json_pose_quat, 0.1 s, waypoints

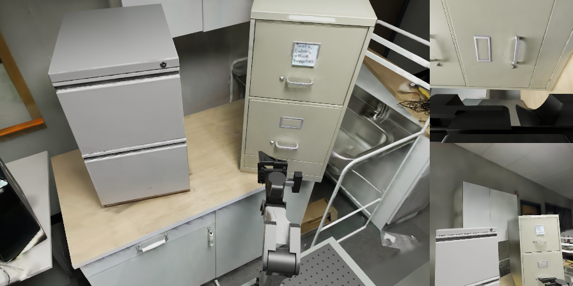R 389 -209 263, 85 -53 0, -2 -3 -100, 64. Camera -285 338 1163, 64 -33 -69, -47 -88 -1
{"arm": {"position": [0.389, -0.209, 0.263], "rotation": [0.332, -0.353, 0.612, -0.625], "gripper": 0.064}}

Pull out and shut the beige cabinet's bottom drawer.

{"arm": {"position": [0.373, -0.238, 0.250], "rotation": [0.346, -0.351, 0.609, -0.622]}}
